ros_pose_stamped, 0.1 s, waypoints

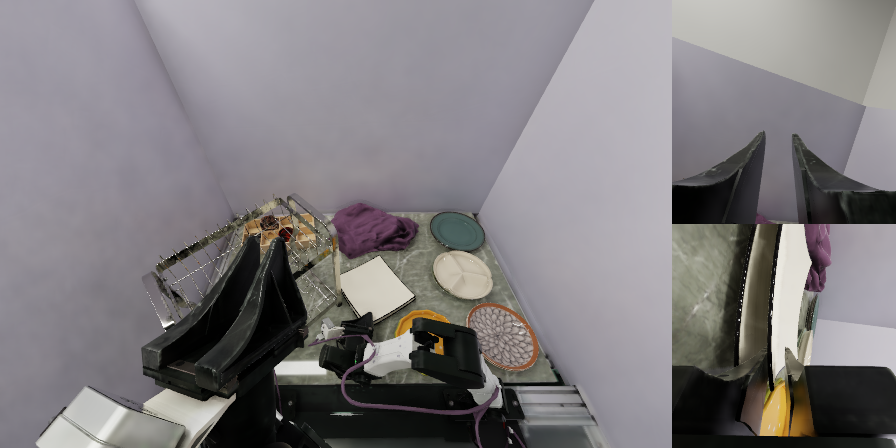R 233 -7 52, 96 -10 -27, 26 -11 96, 17. L 40 150 688, 72 3 69, -25 -92 30, 28. Camera -101 72 880, 67 2 -74, 0 -100 -3
right_pose: {position: {x: 0.2327, y: -0.0066, z: 0.0516}, orientation: {x: 0.614, y: 0.509, z: 0.423, w: 0.430}}
right_gripper: {position: 0.0168}
left_pose: {position: {x: 0.0401, y: 0.1498, z: 0.6880}, orientation: {x: 0.381, y: 0.093, z: 0.903, w: 0.175}}
left_gripper: {position: 0.0278}

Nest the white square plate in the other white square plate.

right_pose: {position: {x: 0.2030, y: -0.0041, z: 0.0261}, orientation: {x: 0.623, y: 0.545, z: 0.394, w: 0.398}}
right_gripper: {position: 0.0157}
left_pose: {position: {x: 0.0394, y: 0.1491, z: 0.6880}, orientation: {x: 0.380, y: 0.093, z: 0.903, w: 0.175}}
left_gripper: {position: 0.0276}
